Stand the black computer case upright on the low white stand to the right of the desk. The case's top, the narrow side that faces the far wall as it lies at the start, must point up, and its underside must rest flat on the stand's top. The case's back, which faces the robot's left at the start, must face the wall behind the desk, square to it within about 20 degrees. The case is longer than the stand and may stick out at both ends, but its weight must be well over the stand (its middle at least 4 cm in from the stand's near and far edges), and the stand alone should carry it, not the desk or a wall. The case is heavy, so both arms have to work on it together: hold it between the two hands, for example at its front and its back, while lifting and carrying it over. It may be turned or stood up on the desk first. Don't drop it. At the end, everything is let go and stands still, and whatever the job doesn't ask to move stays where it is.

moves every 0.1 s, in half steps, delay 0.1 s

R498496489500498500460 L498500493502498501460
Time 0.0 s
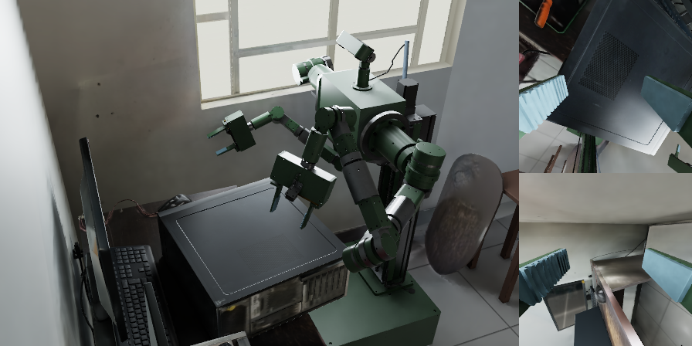C534 R449789715411534470532594511086e581808712 L515731526472595489417482553086e565715479

R493492478500498500460 L496504482502496501460
R492488474497496501460e492514533 L493504478503494503460e541484481
R492488474497496501460e491518548 L493504478503494503460e551474478
R493494483502498501460 L498502482502496501460
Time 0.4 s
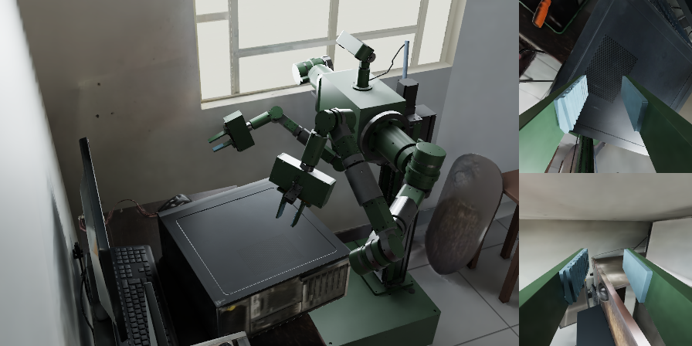C534 R448788711411533468532594510031e580809713 L514731523470595490416479551030e569714477

R492494480500498500478 L497502484502496501478
R492494474498496499500e482512521 L494504481504494501500e532490488
R493492472e480514531 L495506479504494501500e537488486
R492494474501496498500 L495504477503494503500
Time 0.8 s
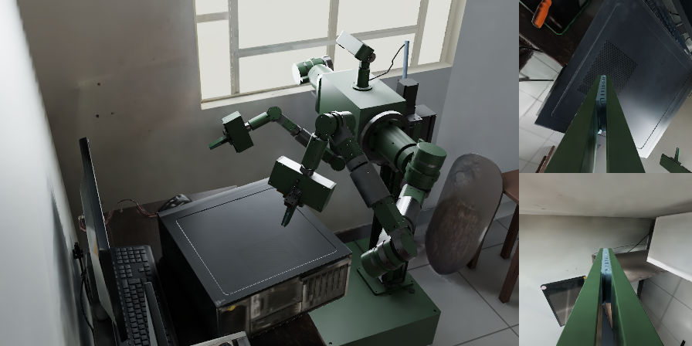C534 R447787706412534466532594510000e578811717 L513731520469595491415477548000e575712475

R493494472 L495504479503494503500
R491492473500496500500 L495504479503494503500
R491492471500496500500e473510516 L493506478504494501500e524498492
R492492474499496497500e474512520 L493506478504494501500e526496492
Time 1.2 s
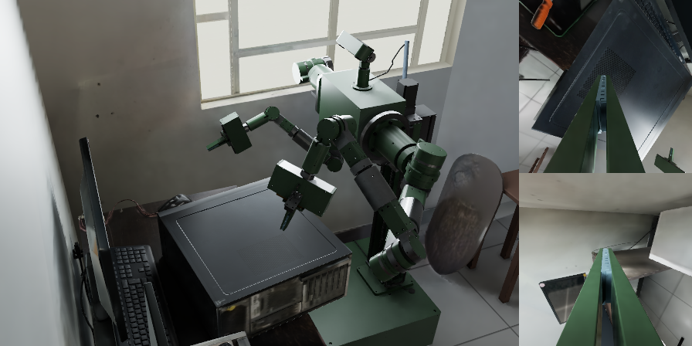C534 R446785701413534464533594511000e574812716 L512731516467594492414473544000e580712473

R492494474 L495504479503494503500
R492496474501496498500 L496506482504494501500
R493496472e473506503 L494508481504494501500
R493494472499496497500e471508509 L494508481503494503500
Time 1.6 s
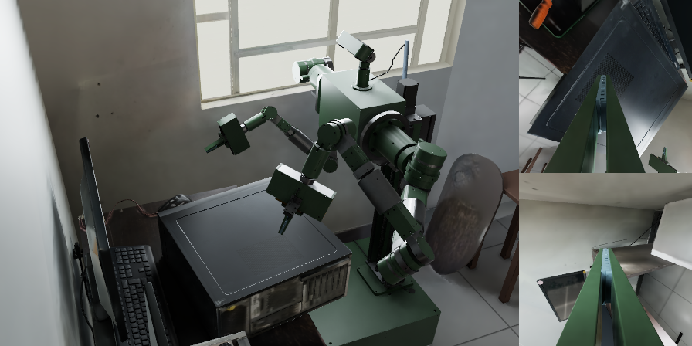C534 R445784695415536462534593512000e569813717 L510731513465593494413470540000e584712472

R493496472 L494508481503494503500
R491496471501496498500 L494508481
R491496471499496497500e469504497 L495506479502496501500
R492494474499496497500e469506504 L496506482504494501500
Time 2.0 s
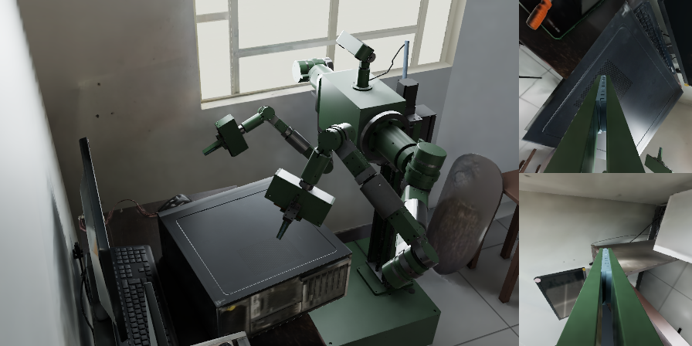C534 R443783689416537459535593512000e564814716 L509732509463593494413467537000e586714471

R492496474501496498500 L496508482504494501500
R493496472501496496500 L493510483504494501500
R494496470499496496500 L493510483504494501500
R493496472499496497500e470504502 L495510483503494503500
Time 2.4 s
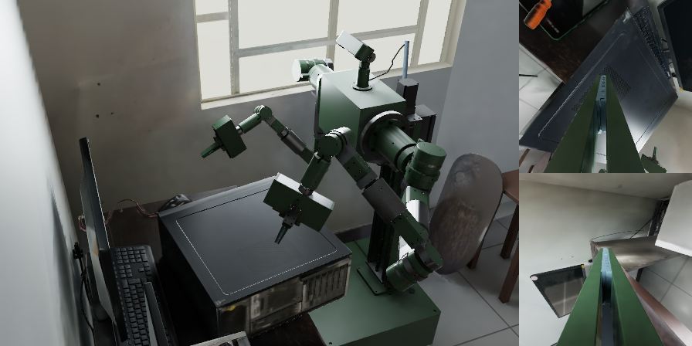C534 R442782683419539457537592513000e559815715 L508733506461592496412465532000e589716470

R493498472499496497500e469504508 L495510483503494503500
R492498474501496496500 L494510481504494501500
R493496472 L494508481504494501500
R493496472501496498500 L495508483504494501500
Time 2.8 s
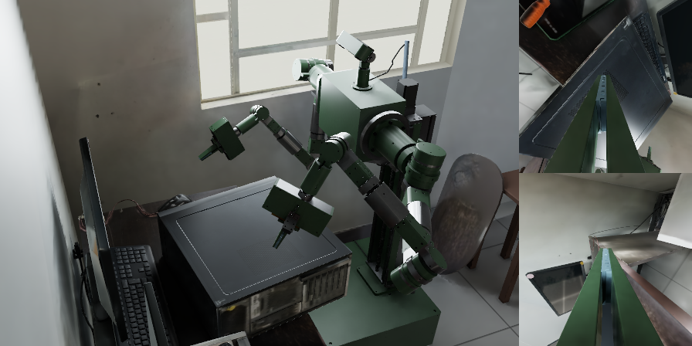C534 R441782678421541455539591514000e553815713 L506734503459591497412462528000e591717470

R493496472499496496500e468502501 L495510483504494501500
R493496472499496496500e464502504 L495512485504496501500
R493498472501496498500 L495512485503496503500
R493498472501496496500 L493510483503494503500
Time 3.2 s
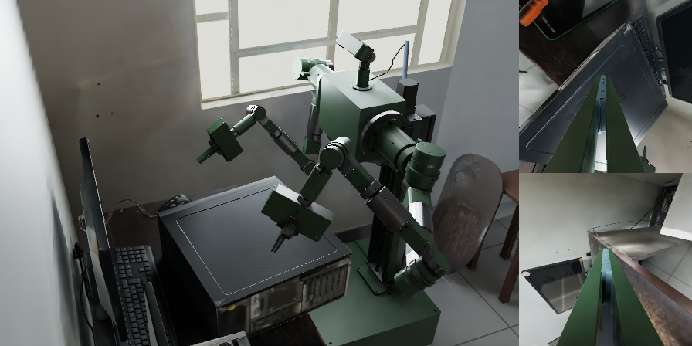C534 R440781672423543452541590515000e548814712 L505735500457590498412459524000e593719469

R493498472501496496500 L493510483504494501500
R493496472499496496500e471498498 L495512485504494501500
R493498472e469500504 L495512485504494501500
R492498474501496498500 L495512483504494501500
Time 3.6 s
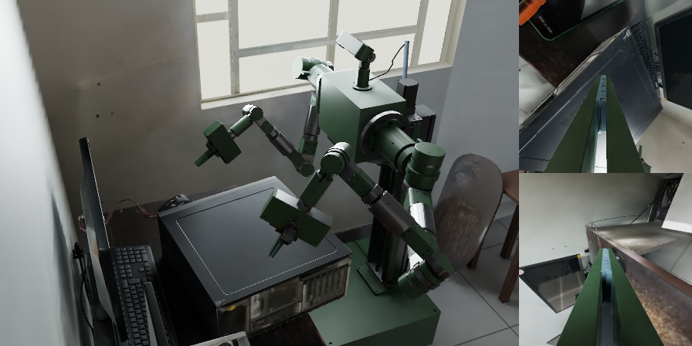C534 R439780665426545450543589516000e543813709 L504736498455589499412456520000e595721469

R495500473501496496500 L495512485502494501500
R495498473499496496500 L495512485502494501500
R494498470499496496500 L495512485503494503500
R494498470499496496500e466496500 L495514485503494503500
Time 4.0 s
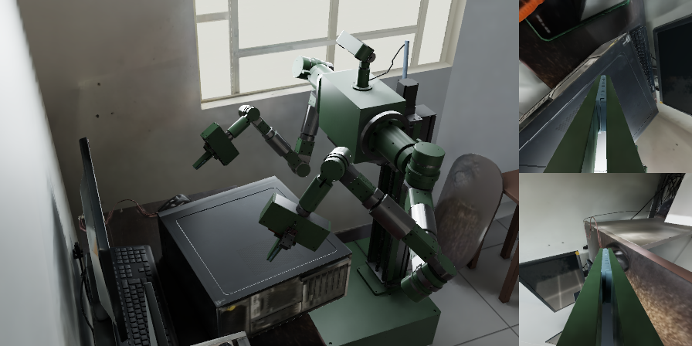C534 R437780660428547448545588517000e539812707 L502737495453588499413454515000e597722468

R496498471499496496500e464496504 L497514486504496501500
R492498474501496496500 L495514485504494501500
R493498472501496496500 L495514485504494501500
R495498473501496496500 L494514487504494501500
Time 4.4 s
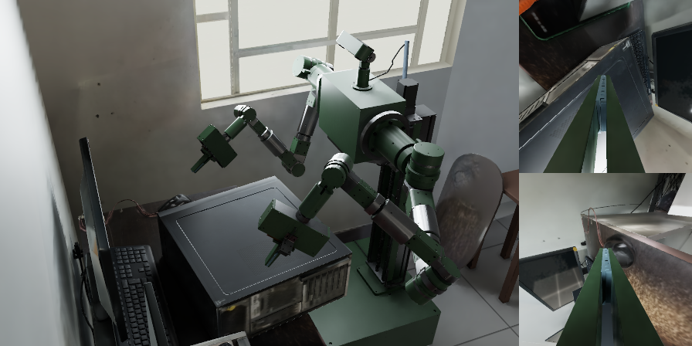C534 R437780654432549446547586519000e533811706 L501739493451587500413451511000e599724468

R495500473502496494500 L494514487504494501500
R495498473500496494500e468494501 L496514488504494501500
R496498471499496496500e466494505 L496514488504494501500
R492500474501496496500 L495516485503496503500
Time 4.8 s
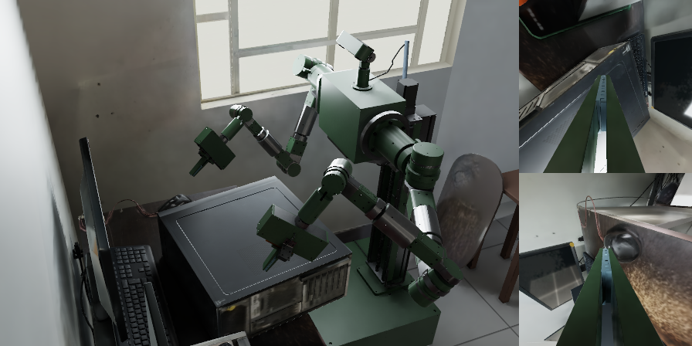C534 R436779648435552444550584520000e529809703 L500741491449586500414449506000e601725468

R495500473501496496500 L494516487503496503500
R496498471499496496500 L496516488504494501500
R496498471500496494500 L496516488504494501500
R495498473502496494500e468492501 L494516487504494501500
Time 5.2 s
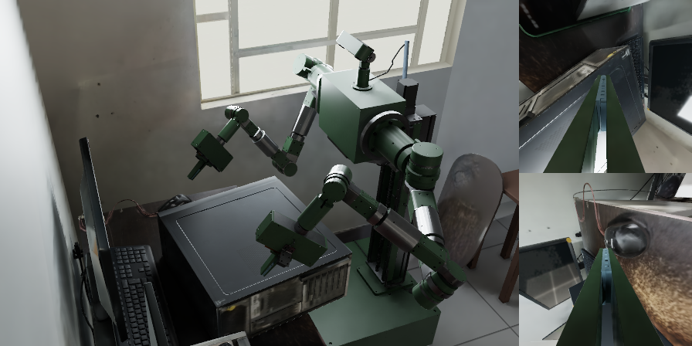C534 R435779642439554442552582522000e525808702 L498743489447585501415447502000e603727468

R495498473501496496500e468492507 L494516487502494501500
R494500475501496496500 L496518488502494501500
R494500475500496494500 L495518490504494501500
R495500473500496494500 L495518490504494501500
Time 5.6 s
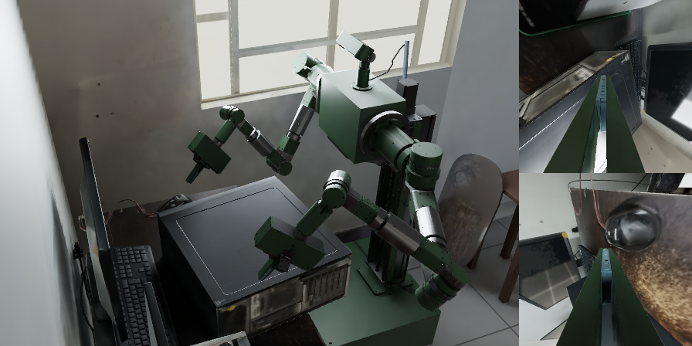C534 R434779636443557441555580524000e519805700 L497745487445583501417445497000e605728468

R496498471499496496500 L496518488503496503500
R496498471501496496500e471490502 L496518488503496503500
R495500473502496494500e466490505 L496520488504494501500
R494500476502496494500 L495518490504494501500
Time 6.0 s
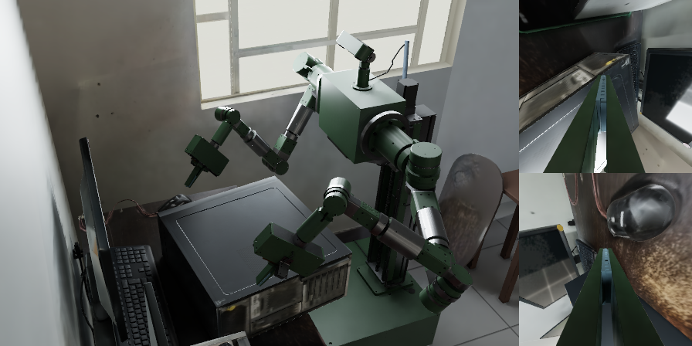C534 R434779629447559439557578526000e516803698 L495748485442582501418443493000e607729468

R495500473499496496500 L495518490504494501500
R496500471499496496500 L495520490504494501500
R497500473502496494500e474486497 L495522490504494501500
R497498473502496494500e468484499 L495522490502494501500
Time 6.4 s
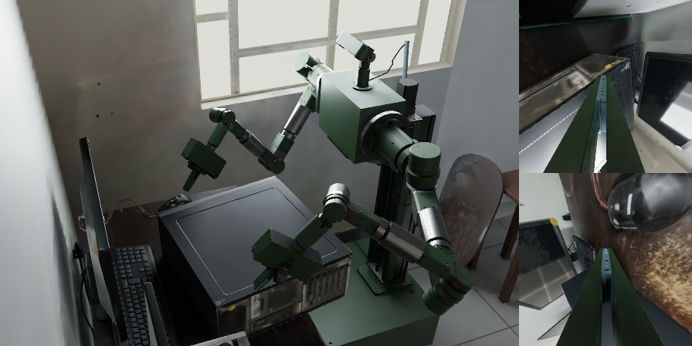C534 R433779624452561437559576528000e512800696 L494750484440580502420441488000e609731468

R494498475502496494500 L495522490502496501500
R495500473500496494500 L495522492504496501500
R496500471500496494500 L495522492504494501500
R497500473500496494500e475484498 L495522490504494501500
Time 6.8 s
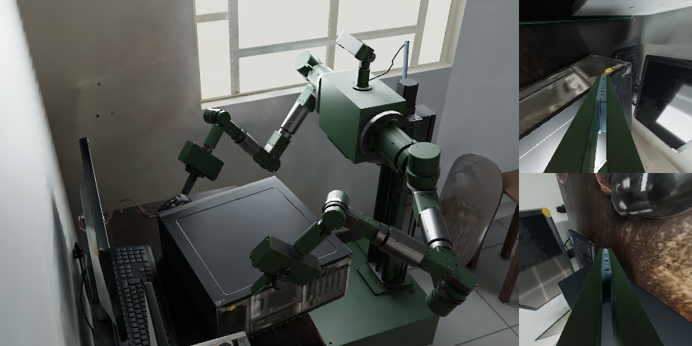C534 R433779618457564436561573531000e507797694 L492753482439579502422440484000e610732468

R497498473500496494500e471484502 L495524490504494501500
R494500475502494494500 L496526492504494501500
R495500473502494494500 L496526494502496501500
R495500473502496494500 L496524492501496503500
